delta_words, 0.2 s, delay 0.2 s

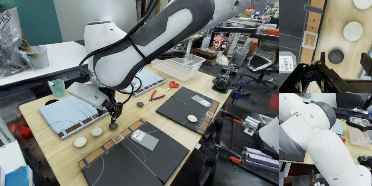R -102 396 394, 0 100 0, -85 0 52, 64. Camera 481, 4 56 83, 100 -7 0

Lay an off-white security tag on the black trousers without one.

R left 23 down 19 near 7 ccw 4 close 1
